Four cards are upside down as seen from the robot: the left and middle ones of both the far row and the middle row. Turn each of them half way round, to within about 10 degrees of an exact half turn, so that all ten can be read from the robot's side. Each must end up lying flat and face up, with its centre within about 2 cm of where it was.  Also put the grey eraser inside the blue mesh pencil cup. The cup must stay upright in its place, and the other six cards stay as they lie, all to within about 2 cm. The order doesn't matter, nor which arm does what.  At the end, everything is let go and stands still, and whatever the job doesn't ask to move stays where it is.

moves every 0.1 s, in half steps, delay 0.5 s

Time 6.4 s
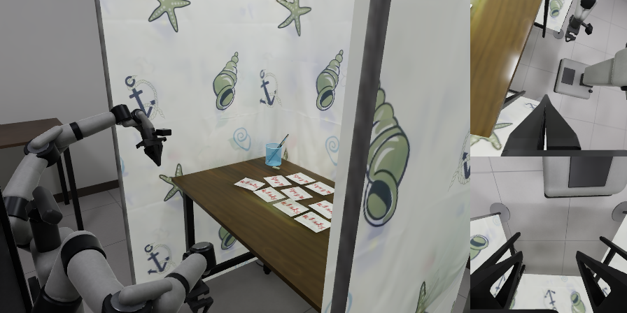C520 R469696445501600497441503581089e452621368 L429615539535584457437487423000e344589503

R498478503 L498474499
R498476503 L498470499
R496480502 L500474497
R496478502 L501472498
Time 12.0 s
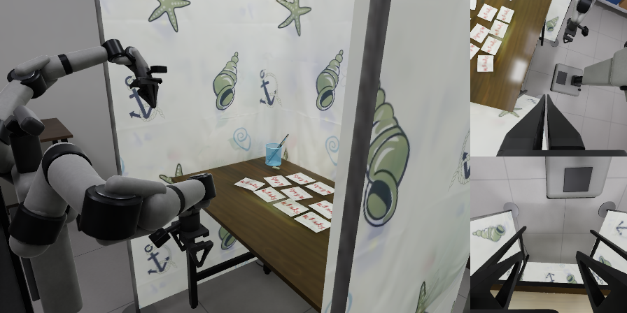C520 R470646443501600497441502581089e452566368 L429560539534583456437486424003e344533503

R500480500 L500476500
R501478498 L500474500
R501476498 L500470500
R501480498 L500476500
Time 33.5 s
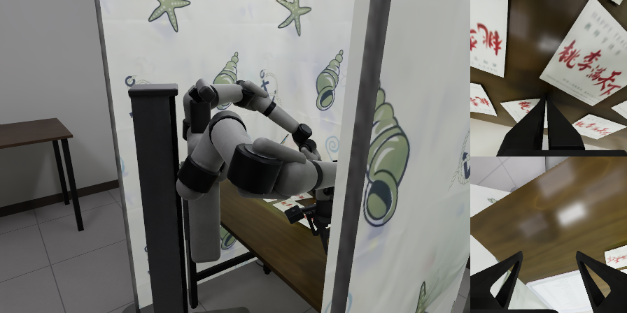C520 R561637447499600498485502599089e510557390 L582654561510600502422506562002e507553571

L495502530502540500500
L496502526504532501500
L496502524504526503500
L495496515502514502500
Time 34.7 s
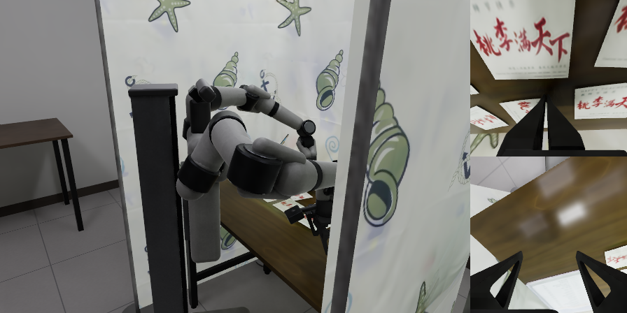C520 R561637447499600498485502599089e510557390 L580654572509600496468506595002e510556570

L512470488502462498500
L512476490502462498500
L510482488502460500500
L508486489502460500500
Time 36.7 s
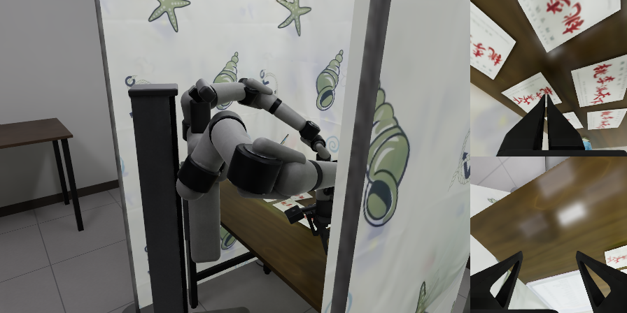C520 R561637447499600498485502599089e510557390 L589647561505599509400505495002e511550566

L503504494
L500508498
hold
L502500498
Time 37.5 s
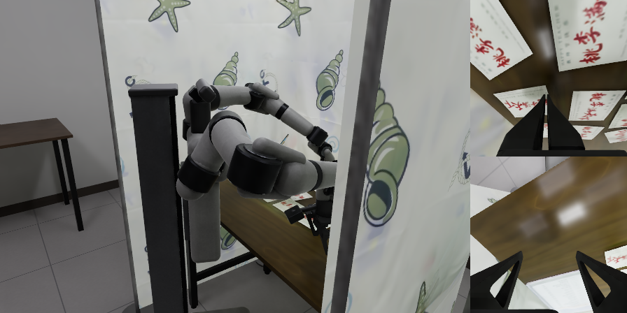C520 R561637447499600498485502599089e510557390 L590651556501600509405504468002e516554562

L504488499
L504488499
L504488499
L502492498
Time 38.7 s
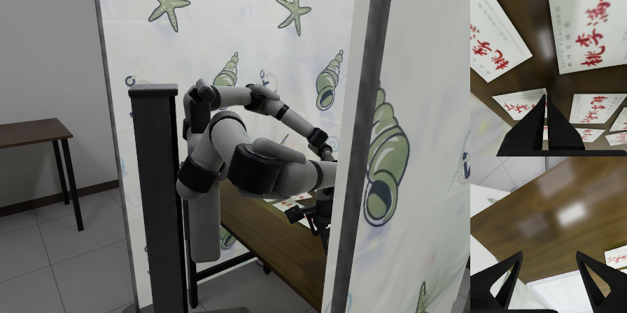C520 R561637447499600498485502599089e510557390 L591652556501600509405504468002e517555562

L500518488
L496514501
L497510506
L499510506
L499510506
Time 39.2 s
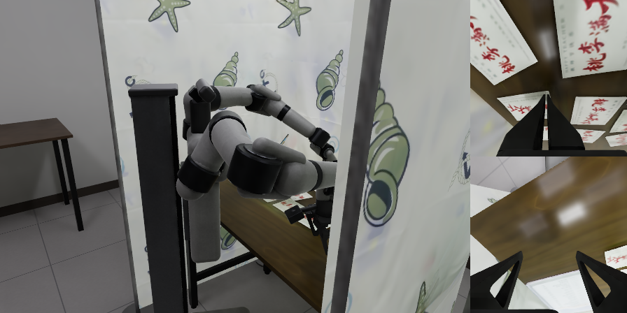C520 R561637447499600498485502599089e510557390 L593652553502600509405505468002e518555561

L493508507502506500500
L486504508502516500500
L480502509500530500500
L471504515502538500500
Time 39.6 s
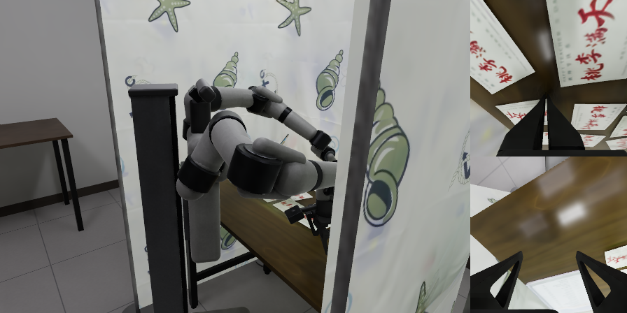C520 R561637447499600498485502599089e510557390 L593654551502600508405504469002e519556560

L468504523502540500500
L467504525502540502500
L469504527502540502500
L469504527502540502500
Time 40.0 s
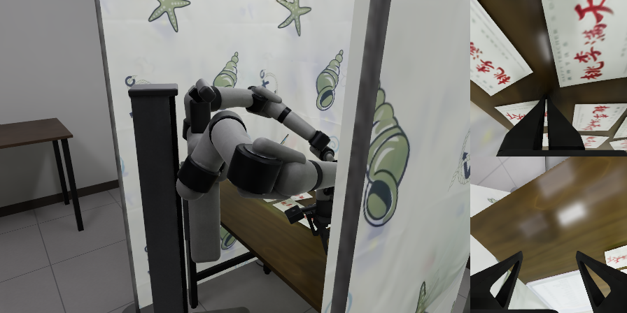C520 R561637447499600498485502599089e510557390 L592654552503600507403505475002e518556562

L471504527502542502500
L473504528502542500500
L475504530502540500500
L476506532502540502500
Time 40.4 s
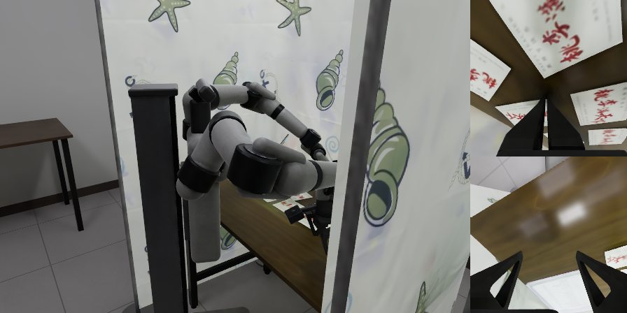C520 R561637447499600498485502599089e510557390 L588654555506600506400506502002e513553565

L478506535502540502500
L479506537502538500500
L482504535502538500500
L482506535502540502500
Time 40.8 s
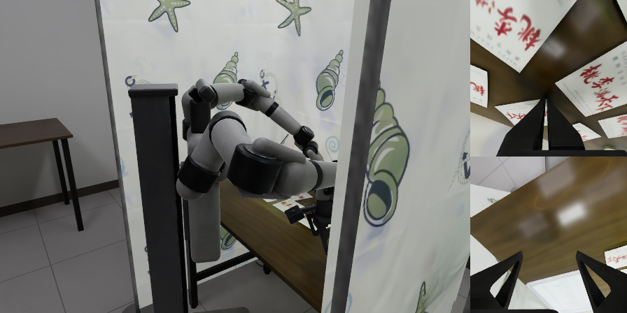C520 R561637447499600498485502599089e510557390 L583654558507600504405505531002e508551568

L484508536502540502500
L486508534502540502500
L487508530502540502500
L491504529500540500500
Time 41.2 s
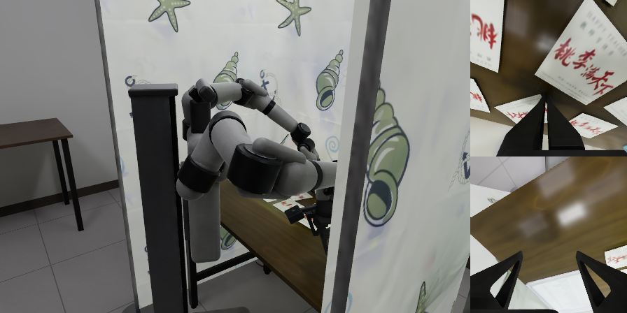C520 R561637447499600498485502599089e510557390 L581653563509600503418506557002e506551570

L493506527500540500500
L496506524500540502500
L496506513500524502500
L497506508500518502500
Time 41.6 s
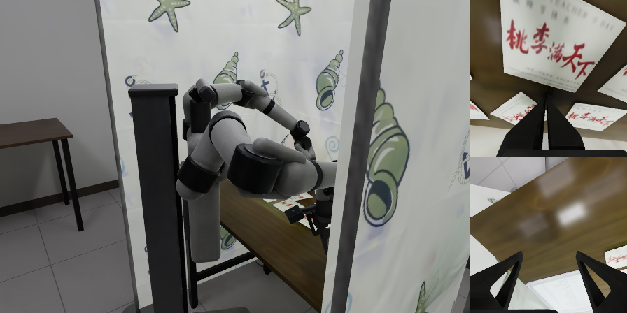C520 R561637447499600498485502599089e510557390 L578654571509600502437504578002e506552571

L496506510500522502500
L496500510502516502500
L495494503500506502500
L496486499
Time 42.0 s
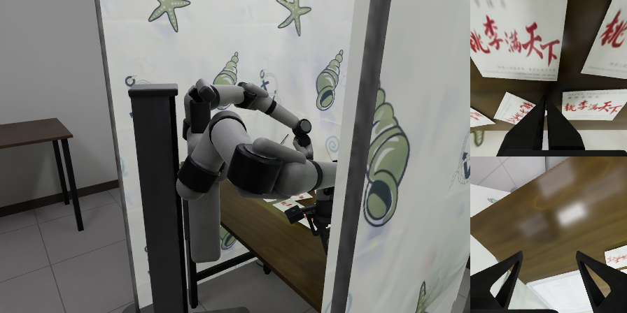C520 R561637447499600498485502599089e510557390 L578654577510600500459504591002e508554570

L496480499
L500484498
L500492498
L496500499
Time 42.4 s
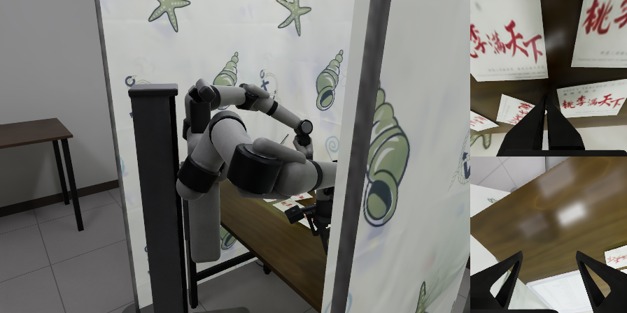C520 R561637447499600498485502599089e510557390 L578654579510600499469504595002e510555570

L494502499
L494502497
L494502499
L496502499
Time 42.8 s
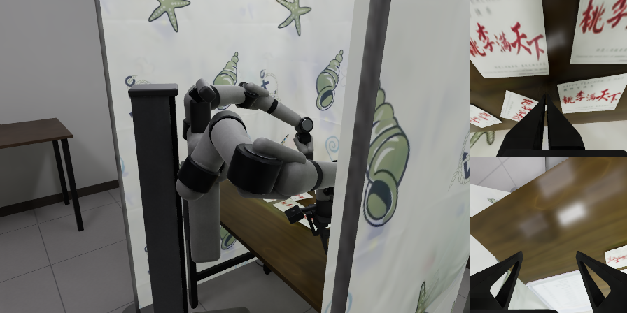C520 R561637447499600498485502599089e510557390 L578651578510600499470504595002e509554569

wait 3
L501492494500490502500
L502486490500482502500
L505480485502474500500
L509472481502468498500
L509478481502464498500
L507486483502464498500
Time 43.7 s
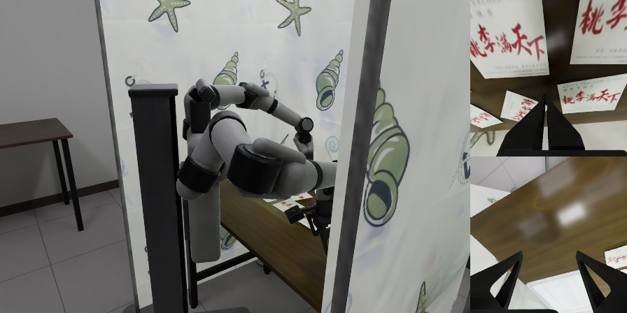C520 R561637447499600498485502599089e510557390 L578651578509600498469505595002e509554569

L505494483502464500500
L505498483500464500500
L505498483500464500500
L503498484502462500500
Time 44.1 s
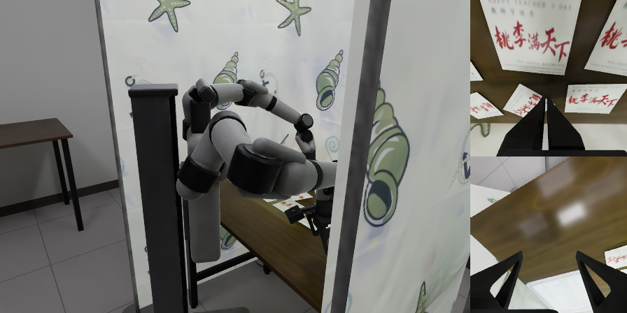C520 R561637447499600498485502599089e510557390 L579648573509600498452506587002e508551569

L505498483502462500500
L505498481502464500500
L503502480502464502500
L501504480502464502500
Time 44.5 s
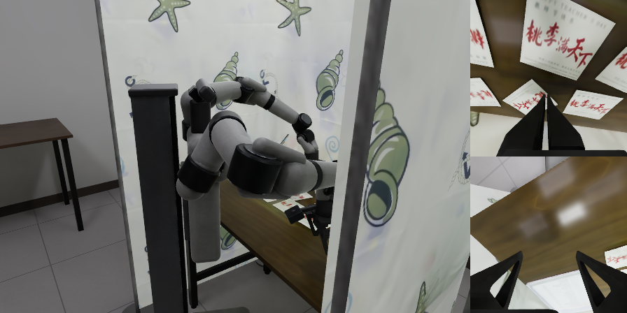C520 R561637447499600498485502599089e510557390 L581647568509600500431506573002e505549569

L501504482502470500500
L501504482500478500500
L499510494500488502500
L498514500
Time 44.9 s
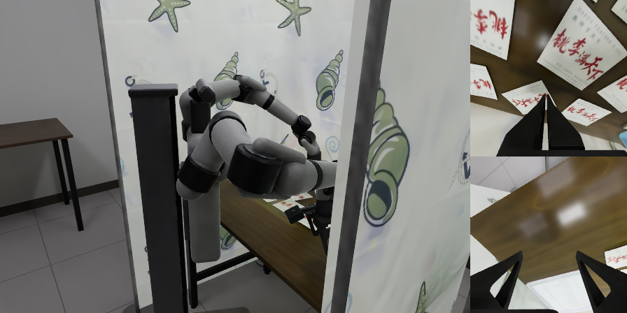C520 R561637447499600498485502599089e510557390 L582646565509600503415506552002e504547569

L498516500
L498514502
L501512504
L501510506
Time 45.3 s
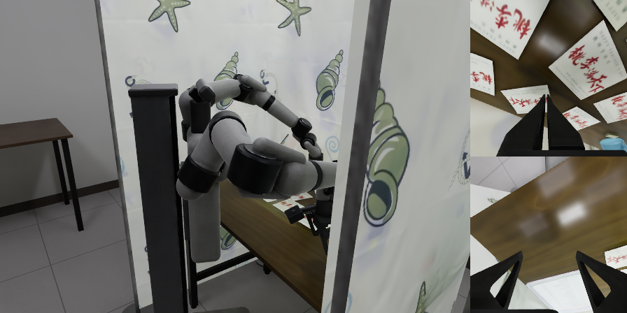C520 R561637447499600498485502599089e510557390 L583647561509600504407507535002e505547568

L501508506
L501504506
L501502506
L501502506
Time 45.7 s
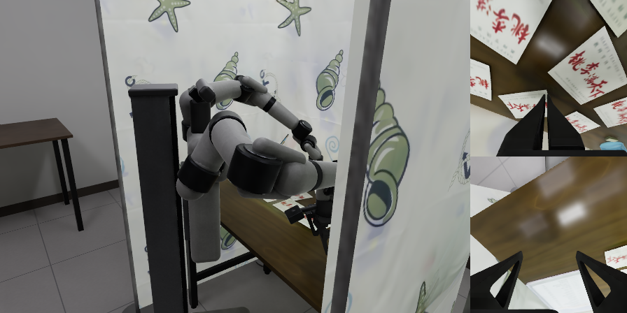C520 R561637447499600498485502599089e510557390 L582649560507600504406505535002e506548568

L501502506
L501502504
hold
hold
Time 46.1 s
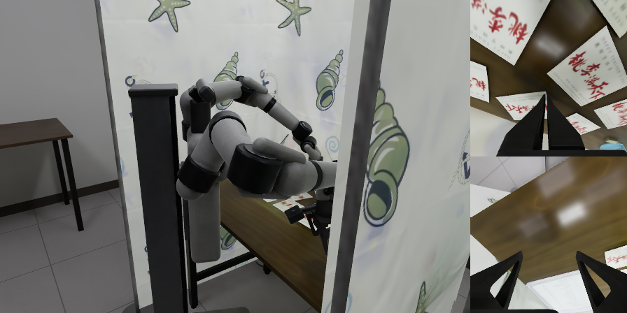C520 R561637447499600498485502599089e510557390 L582650560506600504406505535002e506548568

hold
hold
L501508496
L499516492
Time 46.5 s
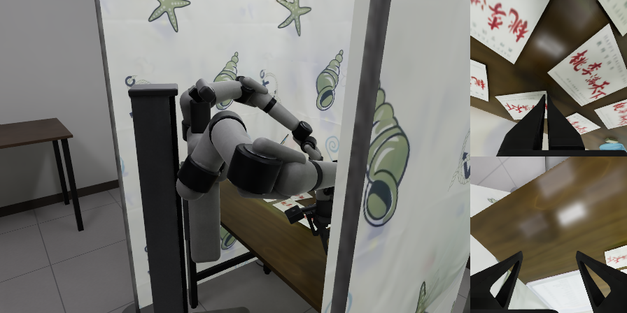C520 R561637447499600498485502599089e510557390 L582650561507600504406505534002e506549568

L497516491
L499512496
L500506498
L502504500
L502504500
L500504500
L495504505502508500500
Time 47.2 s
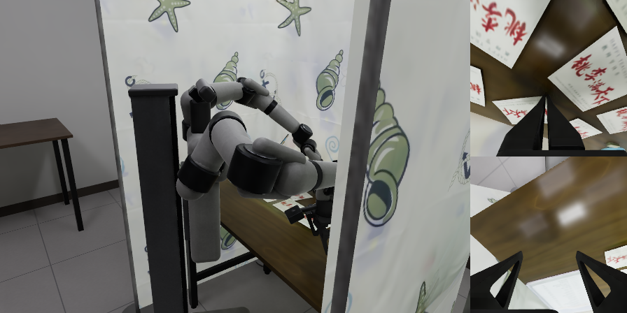C520 R561637447499600498485502599089e510557390 L582653560507600504406505534002e508550568

L492504511502516500500
L482504519500530502500
L477504528500538502500
L475504536500538502500
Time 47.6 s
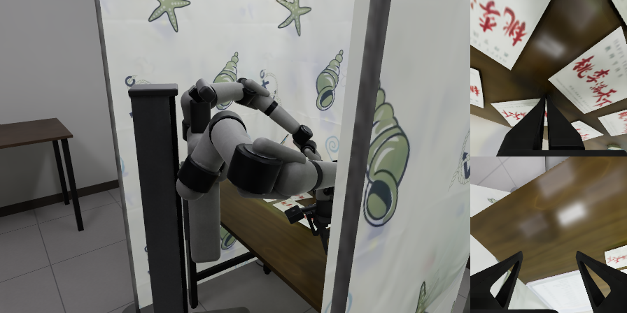C520 R561637447499600498485502599089e510557390 L582654560507600504406505533002e508550568

L477504539502538502500
L479504537502538502500
L482504535500538502500
L484504536500538502500
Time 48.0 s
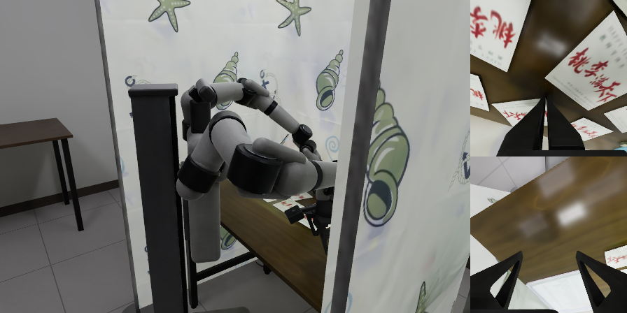C520 R561637447499600498485502599089e510557390 L582654561509600504412506548002e508550568

L486504534502540502500
L489504531501540504500
L491504529499538504500
L493506515499524504500
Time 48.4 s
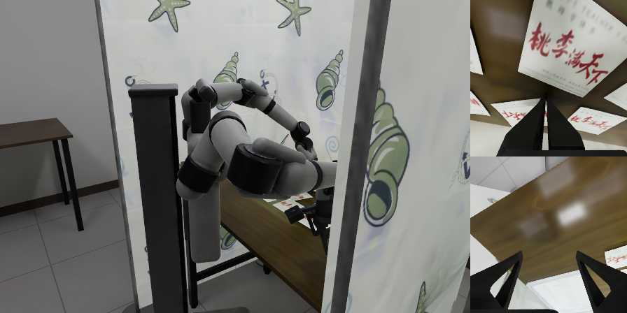C520 R561637447499600498485502599089e510557390 L580654568510599502429506570002e507551569

L494506511502518502500
L494504511502522502500
L494500509500514502500
L493494505
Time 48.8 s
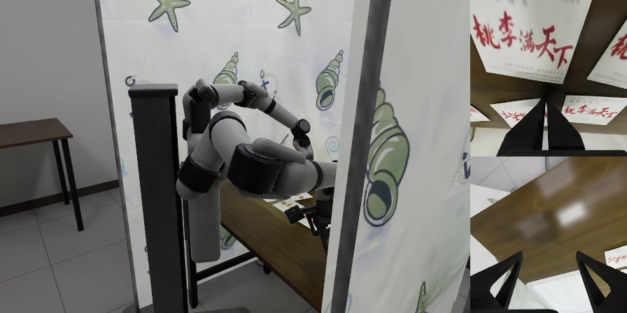C520 R561637447499600498485502599089e510557390 L578654576510600500450505586002e508553569

L494484499
L496476497
L498480500
L500486498
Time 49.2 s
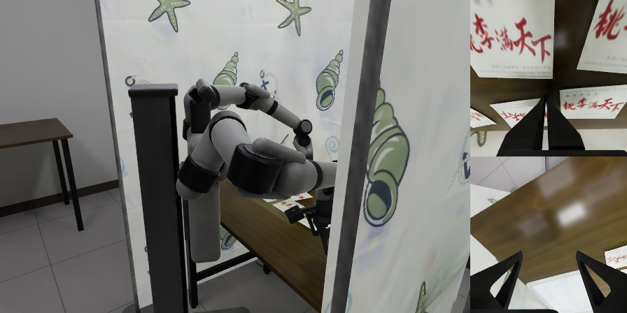C520 R561637447499600498485502599089e510557390 L578654578510599498463506593002e510555569

L498492498
L498494498
L496494497
L496494497
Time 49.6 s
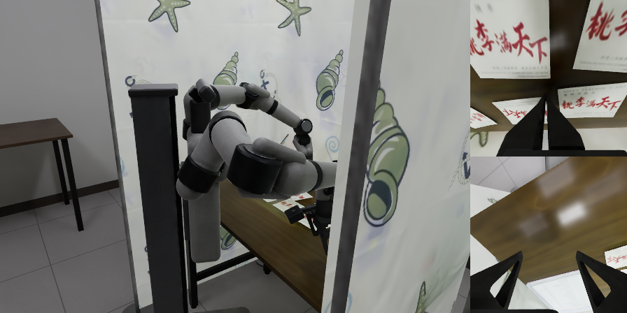C520 R561637447499600498485502599089e510557390 L577653578509600498464505593002e510554569

L498494498
L500496498
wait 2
L494494497500492502500
L489490496498482502500
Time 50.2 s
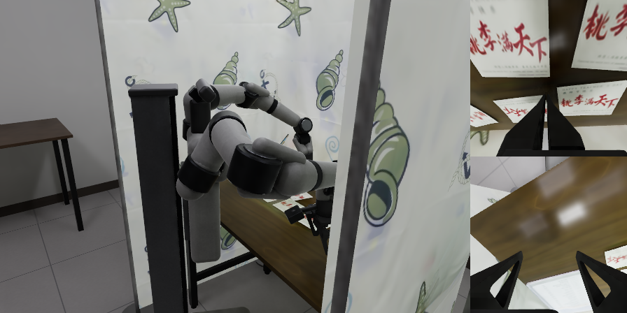C520 R561637447499600498485502599089e510557390 L577652578509600498464505593002e509554569

L487482496498470500500
L479482503500462500500
L479480503498462500500
L480478501498462498500
L480482501500460500500
L478484500498460500500
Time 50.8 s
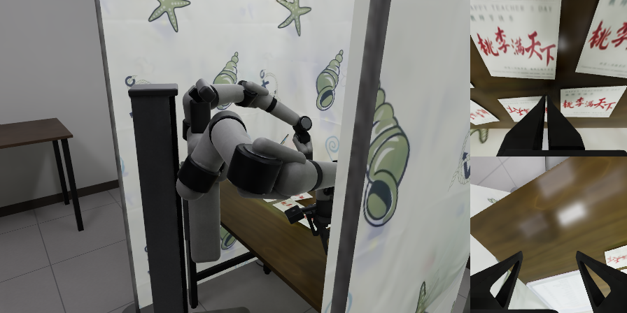C520 R561637447499600498485502599089e510557390 L576651576508600497457506590002e508552569

L480490501498462500500
L477496502498462500500
L478498500498460500500
L476498498498460502500
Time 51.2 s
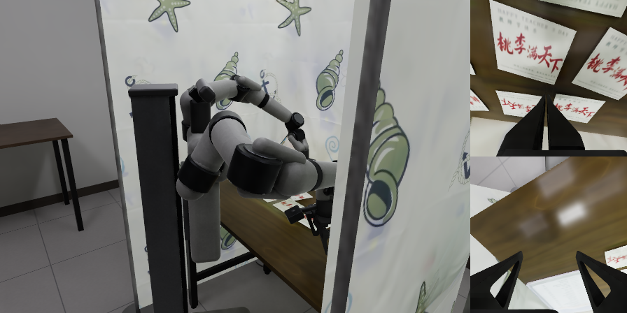C520 R561637447499600498485502599089e510557390 L571647575508600497434507575002e500547571

L478496498500462502500
L478498500500462502500
L478498498498460500500e465498514
L476500500498460500500e465500514
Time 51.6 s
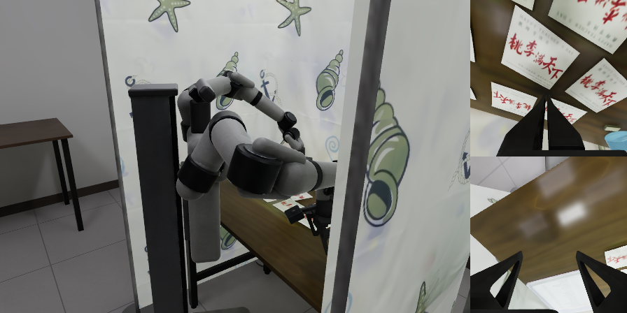C520 R561637447499600498485502599089e510557390 L567646574508600497417509555002e494544573

L476498498498460502500
L478500498498460502500
L480496497498462500500
L478498500498460500500
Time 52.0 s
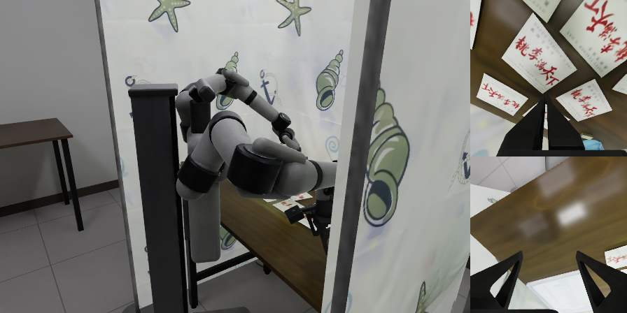C520 R561637447499600498485502599089e510557390 L562646572508600497405508531002e488542574

L476500500498460500500
L478500498498462500500
L478504498498462502500e484506511
L478506498500460502500e488510512
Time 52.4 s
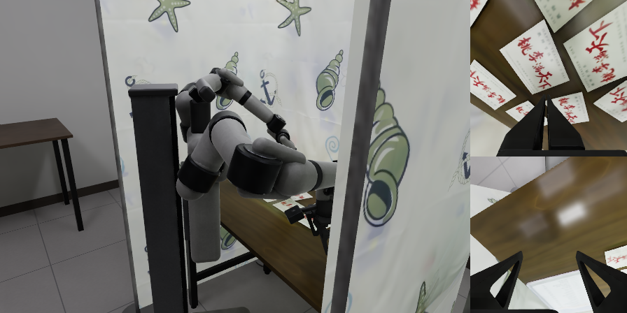C520 R561637447499600498485502599089e510557390 L558646571507600497400507503002e483541575

L478508496498460500500
L474510496498462502500
L482506499498468500500
L488504500500474500500
